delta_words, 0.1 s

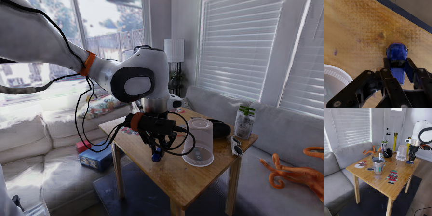R -22 361 456, 1 100 1, -93 0 36, 29. Camera 399, -1 39 92, 100 2 0

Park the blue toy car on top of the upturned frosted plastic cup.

R right 19 up 79 away 7 tipaway 0 close 29
